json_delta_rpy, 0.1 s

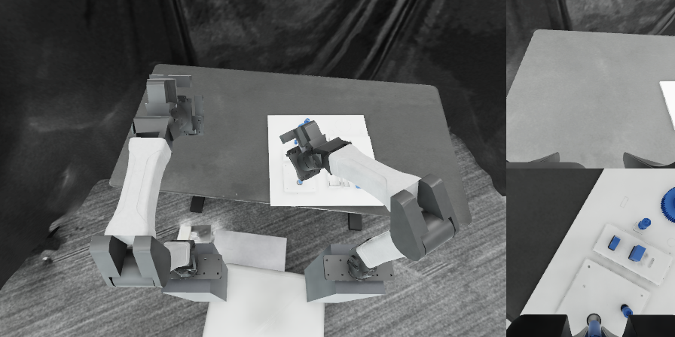R 272 -95 61, 38 21 -90, 49 -87 0, 13. L 342 248 229, 75 -1 -66, -2 -100 -1, 74. Camera -131 50 871, 47 1 -88, 1 -100 -1

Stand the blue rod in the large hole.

{"right": {"position": {"x": -0.4, "y": -0.2, "z": -2.0}, "rotation": {"roll": 0.0, "pitch": 0.5, "yaw": 0.0}, "grip": 0.00}}
